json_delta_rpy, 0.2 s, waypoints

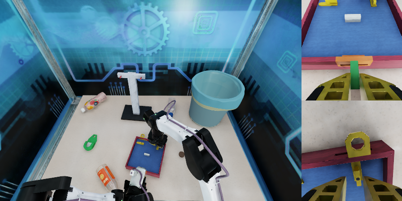R 339 -80 53, 1 0 -100, -38 -93 0, 19. L 178 4 38, 80 -18 -57, -22 -97 -1, 10. Camera -42 -63 807, 69 3 -72, 2 -100 -1

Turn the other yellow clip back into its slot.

{"right": {"position": {"x": 6.7, "y": 12.4, "z": 31.3}, "rotation": {"roll": 0.3, "pitch": -2.5, "yaw": 15.9}, "grip": 0.21}, "left": {"position": {"x": -0.1, "y": -0.3, "z": 0.0}, "rotation": {"roll": -0.1, "pitch": 0.0, "yaw": 0.1}, "grip": 0.00}}
